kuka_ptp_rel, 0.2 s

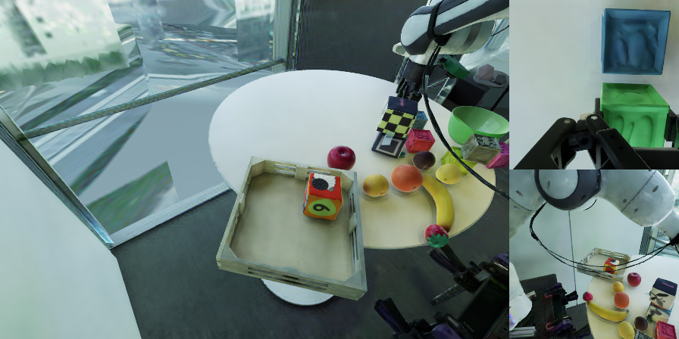R joints -20 51 -12 -77 11 126 -74, 649 -352 63, 0 0 -100, -72 69 0, 50. Camera 315 448 518, 58 -38 -72, -55 -84 0

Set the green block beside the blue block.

PTP_REL {A1 0.07, A2 -0.01, A3 0.02, A4 -0.29, A5 0.03, A6 0.33, A7 0.02}
GRIP(9.8)
